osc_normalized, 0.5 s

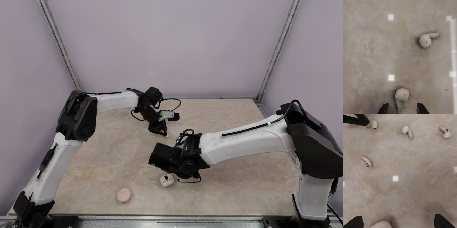R 204 -34 86, 64 5 -77, -9 -99 -13, 75. L 409 30 42, 2 -50 -87, -100 -3 0, 29. Camera -179 -11 642, 77 1 -64, 1 -100 -1

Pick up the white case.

[-0.224, 0.232, -0.128, -0.051, 0.094, -0.116, -0.69, 0.000, 0.000, 0.000, 0.000, 0.000, 0.000, 0.35]
